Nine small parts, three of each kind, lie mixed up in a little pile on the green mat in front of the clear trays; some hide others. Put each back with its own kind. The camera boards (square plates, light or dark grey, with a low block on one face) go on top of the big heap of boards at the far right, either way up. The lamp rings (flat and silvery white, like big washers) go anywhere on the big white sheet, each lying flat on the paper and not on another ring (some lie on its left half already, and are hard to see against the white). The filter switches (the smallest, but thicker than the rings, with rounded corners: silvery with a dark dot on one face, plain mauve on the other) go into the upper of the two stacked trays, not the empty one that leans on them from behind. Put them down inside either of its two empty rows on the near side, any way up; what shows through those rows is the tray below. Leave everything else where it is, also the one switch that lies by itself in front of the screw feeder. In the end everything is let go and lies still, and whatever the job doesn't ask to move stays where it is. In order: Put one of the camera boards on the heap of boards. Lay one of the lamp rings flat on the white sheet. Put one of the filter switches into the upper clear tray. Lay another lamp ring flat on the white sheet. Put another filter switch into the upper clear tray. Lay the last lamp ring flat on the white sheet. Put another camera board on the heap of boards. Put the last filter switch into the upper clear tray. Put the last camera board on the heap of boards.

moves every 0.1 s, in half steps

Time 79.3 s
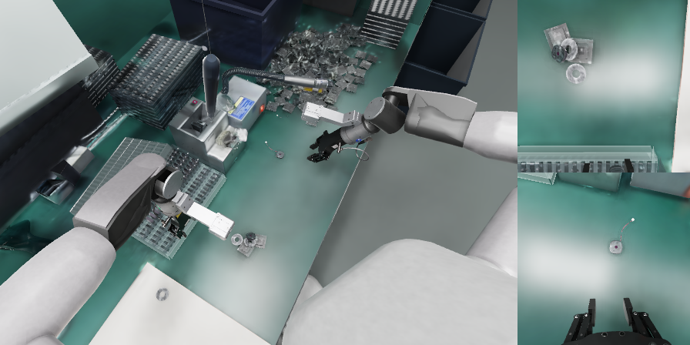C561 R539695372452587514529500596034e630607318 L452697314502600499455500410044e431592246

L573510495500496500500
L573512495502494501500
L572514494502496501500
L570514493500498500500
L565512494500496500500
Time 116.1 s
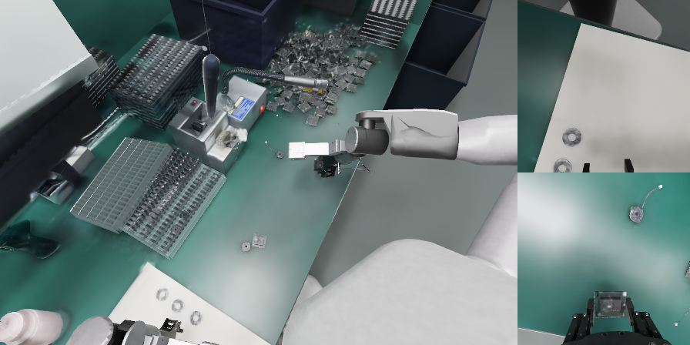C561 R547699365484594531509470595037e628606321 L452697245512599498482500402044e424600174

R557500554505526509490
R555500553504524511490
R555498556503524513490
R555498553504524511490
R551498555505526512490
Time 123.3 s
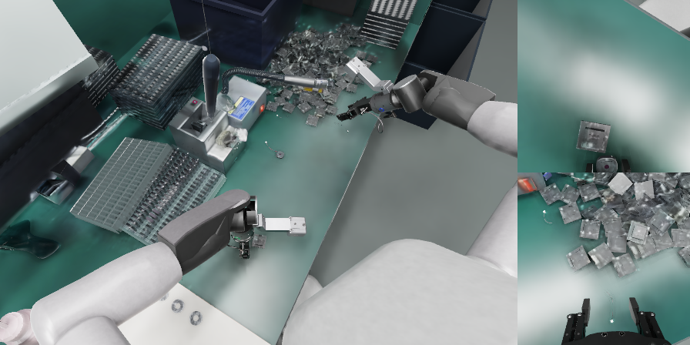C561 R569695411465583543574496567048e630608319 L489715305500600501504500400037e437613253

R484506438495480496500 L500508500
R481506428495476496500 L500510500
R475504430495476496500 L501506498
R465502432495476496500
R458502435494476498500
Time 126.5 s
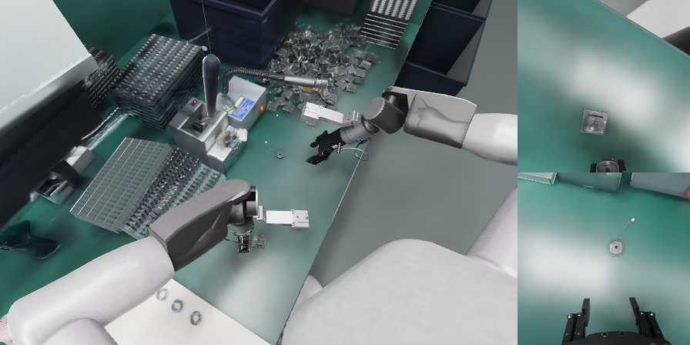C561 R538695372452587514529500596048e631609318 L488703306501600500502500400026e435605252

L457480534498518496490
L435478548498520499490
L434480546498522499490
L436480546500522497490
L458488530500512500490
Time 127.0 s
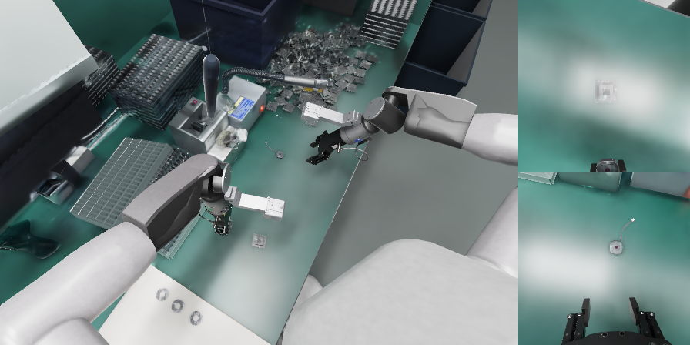C561 R538695372452587514529500596048e631609318 L477698315504600498484498401026e435600251

L458492530500512500490e510478510
L451494535500520497490e514478514
L432490548501522498490
L456494531498512499490
L459500531498512499490
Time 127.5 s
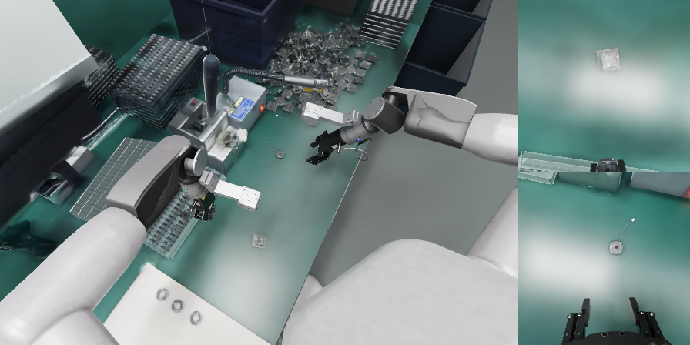C561 R538695372452587514529500596048e631609318 L464696324506600497469499405026e438597254

L458504533500518497490
L451504535500516497490e524504525
L462506528500514497490e527502524
L474504520502508501490
L477502515500506500490
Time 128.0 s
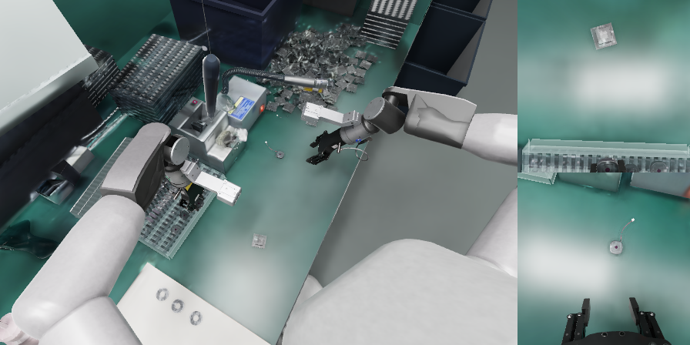C561 R538695372452587514529500596048e631609318 L456696330508600496458500409026e442599259

L481504513498508499490
L481506513500506500490
L488506511500506500490
L490504510e517500514
L488504508498504499490e517498514
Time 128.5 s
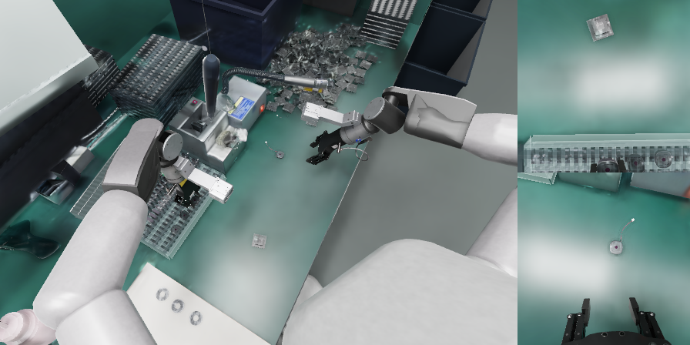C561 R538695372452587514529500596048e631609318 L452697333510599495453500412026e445601261

L485502509
L485502509500504500490
L493504505
L496504502
hold
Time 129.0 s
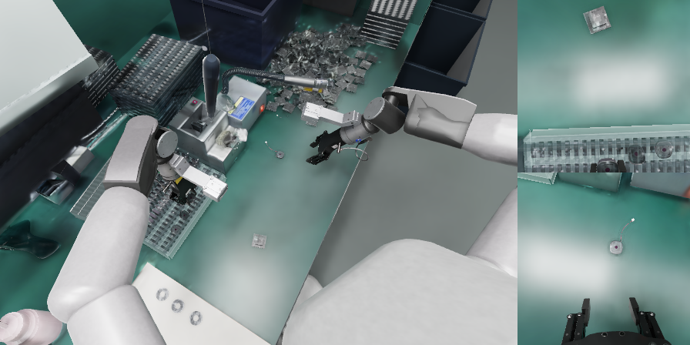C561 R538695372452587514529500596048e631609318 L450697335510599495452500413026e448603263

hold
hold
R495500491503494497485 L503510500
R488502483506488492485 L501518498
R474502463509478489490 L501520498
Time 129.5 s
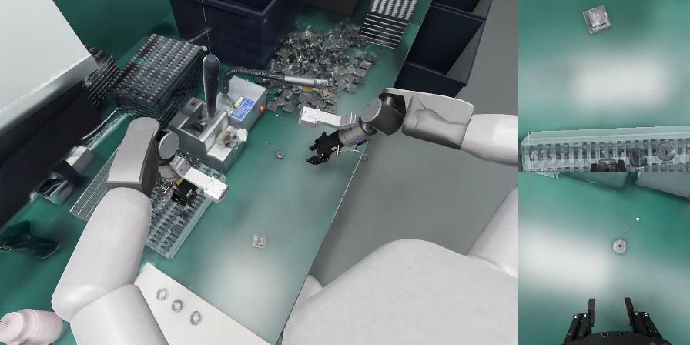C561 R538695370455588514523496597035e630609318 L450699335510599495451500413026e448604263

R466502454513470487500 L500520500
R461500447511464486500 L500518500
R462500446511464486500 L500518500
R459500446511464486500 L500524500
R460502444509464486500 L500532500
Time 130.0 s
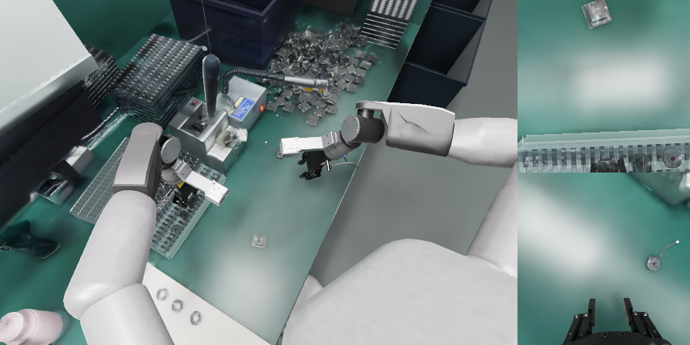C561 R530697357464593512491484598034e625612322 L450704335509599495451500413026e450607264

R459502446509464486500 L501522498500500500514
R461502447509464486500 L501510498500500500512
R459500446507462488500 L500500500500500500508
R461500447507462488500
R461500447509462486500e455520523 L500472500
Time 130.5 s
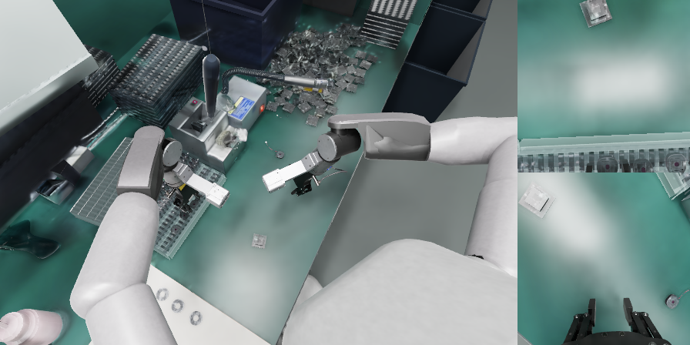C561 R521698345474596509458480588034e616615328 L450705334510599494451500413037e449608264

R461502447507462488500e450520524 L500444500
R462502448503466490500 L487438481
R470502458503470490500 L477450455
R473498467504474493500 L473464447
R477500471504476493500 L474476443
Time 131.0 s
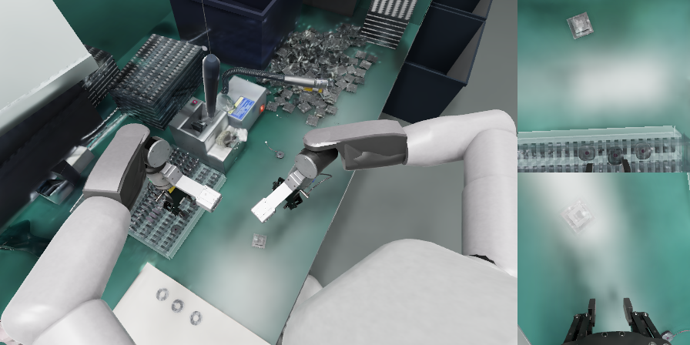C561 R514699334481598506434483573034e605617333 L447694326510599495451500413037e440596256

R479500472502476491500 L475486436
R479500472502474491500 L470490429
R484500485501484496500 L480492455
R487500487501484496500 L480492455
R489502486501478493500 L477492443
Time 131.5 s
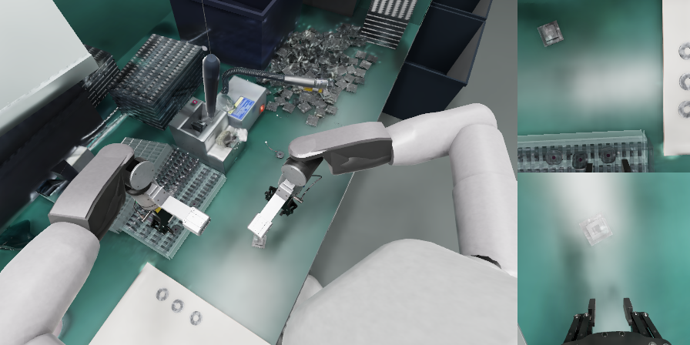C561 R511700329487599504421487559034e597617336 L442693312510599495451500413037e431590245

R484500482502474491500 L467492429
R490498490501484496500 L481494456
R484500479501484496500e466480511 L483494458
R477506465501480493500e449478512 L479492444
R465504458502474494500 L469490431
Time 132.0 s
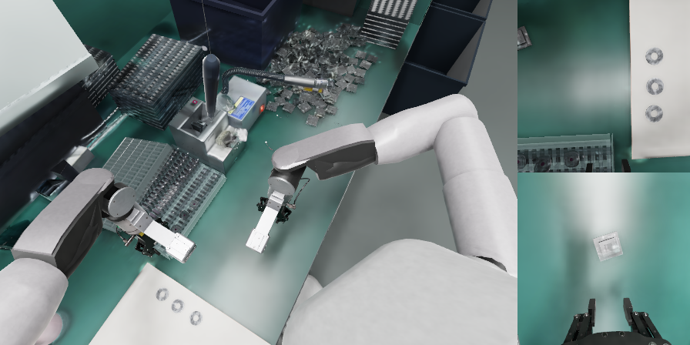C561 R507701322492600502411492544034e588614338 L436691298509599495451500413037e425586232

R477502474501484496500 L481492456e479504449
R482504478501484496500 L485494459e482508449
R482504475499482494500e455478505 L487494456
R480504471499480494500e452474505 L482494452
R481502485503484497500 L485494462
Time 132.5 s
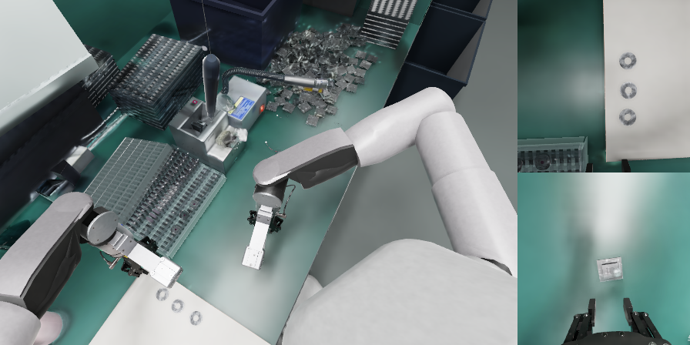C561 R502702315497600501405496530034e577611339 L431690287509599495451500413037e421586220

R487502487501488498500 L488496470
R492502488500490497500 L489496476
R492502491500492497500e472474500 L491496480
R492502491500492497500e472470500 L494496482e495508475
R493498499501492498500 L494498485e495510478
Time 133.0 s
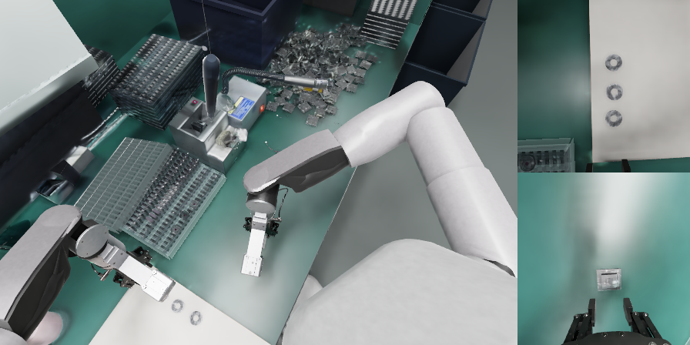C561 R500703312499600500402499522034e571607339 L429689282509599494451500413037e419586214

R493498496 L498498490
R495500496500496500500 L498498490
R494500495501494498500e481480498 L498498490
R495502496e478476498 L496498492
R493498499501496498500 L496498492
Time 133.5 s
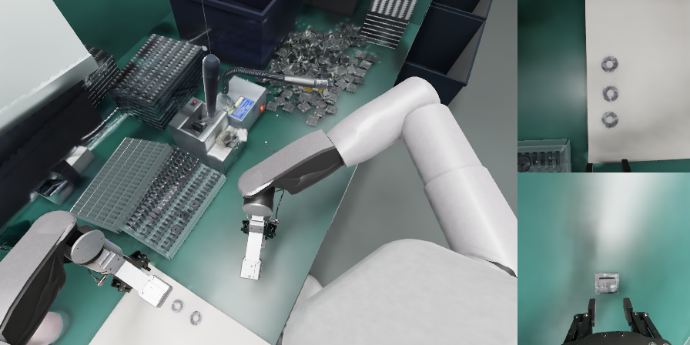C561 R499703310500600500402500519034e567605339 L428689279510599495451500413037e419587211

L497498495
hold
hold
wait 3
R503522503
R505544504
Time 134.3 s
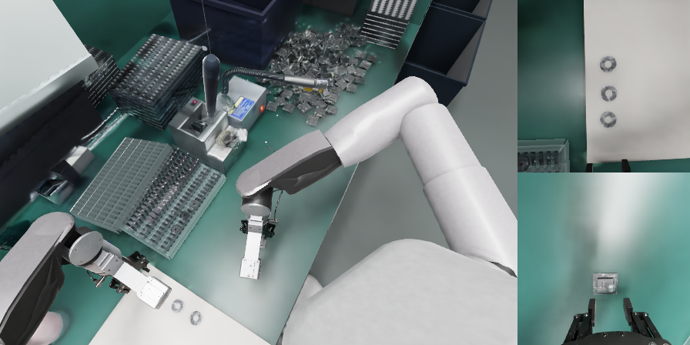C561 R499705311500600501402500518034e566605338 L428689279510599495451500413037e419587210

R506554502
R504550498
R503536497
R503526497
R500518500
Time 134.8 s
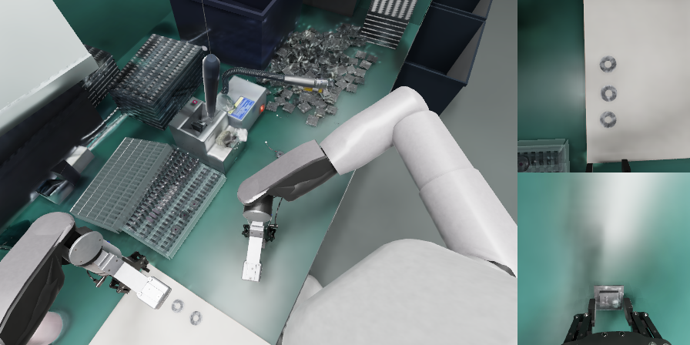C561 R499714311501600500402501518034e565610338 L428689279510599495451500413037e419587210

R500516500
R498510499
R500504497
R498502499500500503479
R498502499500500503479
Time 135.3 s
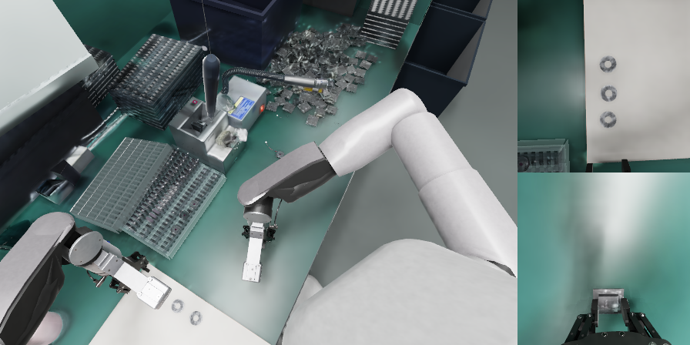C561 R499716311500600500402500518025e565611338 L428689279510599495451500413037e419587210

R501502498500500500486
R501502498500500500491
R501502498500500500491
R501502498500500500491
R501488498
R501476498
R499460502
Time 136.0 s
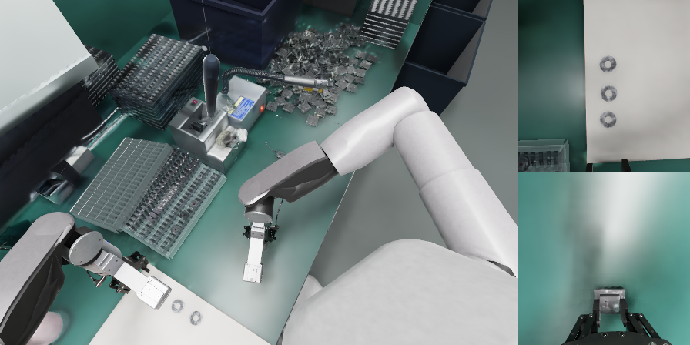C561 R500714310500600500402500518023e565610338 L428689279510599495451500413037e419587210

R496450505
R496444505
R495442503
R495464503
R495484503
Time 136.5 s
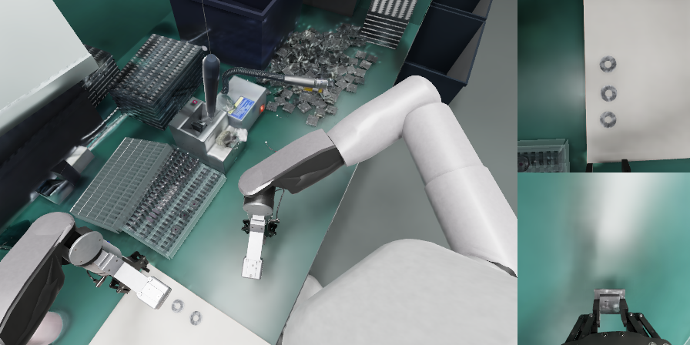C561 R499703311500600500402500518023e568604339 L428689279510599495451500413037e419587210

R497496503
R497496503
R499496502
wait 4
R508500509502506501490
R516500521503512503490
R531498538506522505490
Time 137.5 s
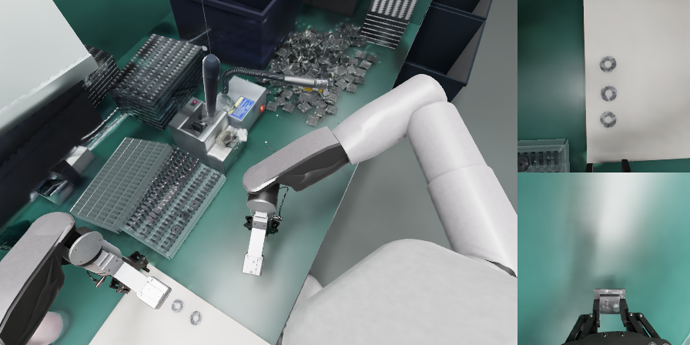C561 R502702314499600502403498524023e571604339 L428689279510599495451500413037e419587210

R542498550511528506490
R547498556511532506490
R547498556509534508490
R534500538505522507490
R535500536505522507490
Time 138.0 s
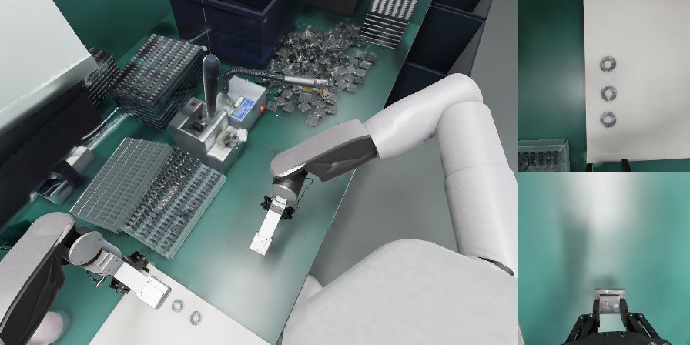C561 R511701325495599510411491545023e585604339 L428689279510599495451500413037e419587210

R542500547508528509490
R533500535506522505490
R533500535505522507490
R539498547507528511490
R535502536505522507490
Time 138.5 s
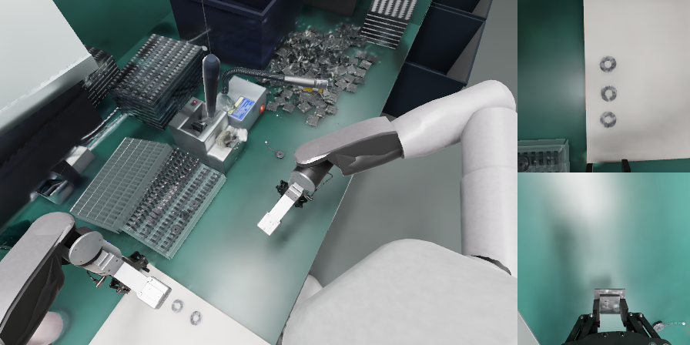C561 R520701337491598518426481564023e600605337 L428689279510599495451500413037e419587210

R535502533504522508490
R540498546505528512490
R536500538505522507490
R536502535504522508490
R539500544507528514490e558516470
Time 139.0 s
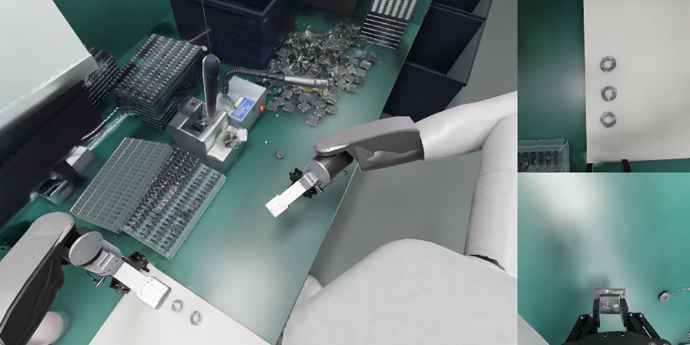C561 R527700345487596524440473575023e610606333 L428689279510599495451500413037e419587210

R536502538505522509490
R537502533502520510490
R541500544504528514490
R536500538504522508490
R538502536504522508490
